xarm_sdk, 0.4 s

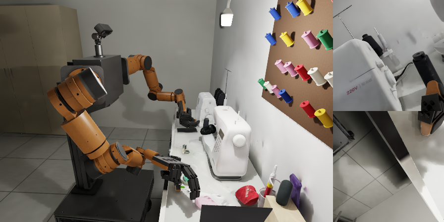R 440 -455 36, 7 -33 -94, -21 92 -34, 121, tips -96 -58 161, -157 -183 140, -133 -206 137, -38 -90 42, -19 -109 34. L 536 232 103, 93 17 -32, 23 -96 16, 53, tips -95 74 149, -105 127 153, -81 145 151, -37 91 42, -19 109 34. Camera 456 -1215 715, -10 93 -34, 99 10 0
right.set_servo_cartesian([439.6, -455.0, 36.1, -160.1, -0.3, -167.2])
right.set_gripper_position(687)
right.move_thumb(-96.1, -57.5, 161.3)
right.move_index(-156.6, -183.5, 140.0)
right.move_middle(-133.2, -206.4, 137.3)
right.move_ring(-37.5, -90.4, 41.8)
right.move_little(-18.9, -109.0, 34.5)
left.set_servo_cartesian([535.6, 231.7, 103.4, 152.5, -69.2, 39.4])
left.set_gripper_position(296)
left.move_thumb(-95.1, 73.6, 149.3)
left.move_index(-104.7, 127.1, 152.5)
left.move_middle(-80.6, 145.4, 151.1)
left.move_ring(-37.0, 90.7, 42.4)
left.move_little(-18.8, 109.2, 34.0)

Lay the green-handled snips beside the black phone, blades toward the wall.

right.set_servo_cartesian([439.6, -447.1, 46.5, -160.8, -0.2, -167.2])
right.set_gripper_position(375)
right.move_thumb(-96.3, -68.6, 153.6)
right.move_index(-117.2, -141.5, 153.4)
right.move_middle(-94.0, -161.6, 150.7)
right.move_ring(-37.8, -90.7, 41.6)
right.move_little(-18.9, -109.1, 34.8)
left.set_servo_cartesian([535.7, 231.4, 103.2, 152.5, -69.1, 39.4])
left.set_gripper_position(292)
left.move_thumb(-94.9, 72.9, 149.9)
left.move_index(-104.9, 127.3, 152.6)
left.move_middle(-80.7, 145.5, 151.0)
left.move_ring(-36.9, 90.7, 42.7)
left.move_little(-19.0, 109.4, 33.7)
